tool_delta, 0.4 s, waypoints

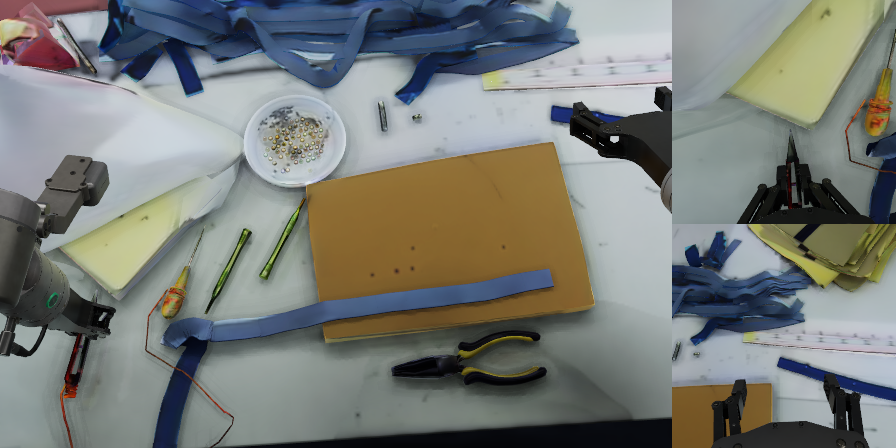R 265 691 368, -13 60 79, 98 -2 18, 72. L -254 828 190, 0 100 1, 99 0 -16, 12. Camera 856, 0 94 34, 100 0 0

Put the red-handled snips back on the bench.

R500500500500500500501 L498499513500500500488
